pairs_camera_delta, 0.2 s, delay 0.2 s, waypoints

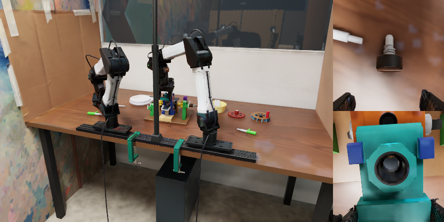R -9 -73 1357, 8 82 56, 95 12 -30, 52. L -358 -20 1431, 1 70 72, 100 -3 1, 56. Camera 575, 0 -93 -36

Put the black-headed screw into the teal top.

R: position x=+4 y=-6 z=+10 rotation rx=+0.0 ry=-0.4 rz=-0.3 grip=-3 | L: position x=+1 y=+0 z=+0 rotation rx=+0.5 ry=+0.0 rz=+0.4 grip=+1
